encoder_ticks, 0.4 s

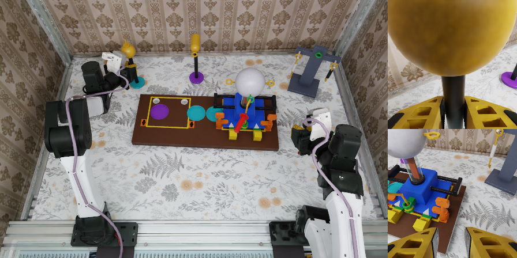R joints -11 35 29 -21 -24 -11, 265 -291 200, 87 23 -43, 25 -97 -1, 23. L joints 6 122 72 37 38 7, 571 254 140, 82 -54 -19, -54 -84 4, 15. Camera -171 2 959, 50 3 -87, 0 -100 -3
1919,2451,2380,1808,1775,1918,23,2112,3441,2865,2466,2475,2126,15

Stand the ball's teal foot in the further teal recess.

1919,2451,2380,1808,1775,1918,24,2069,3346,2831,2463,2502,2137,0
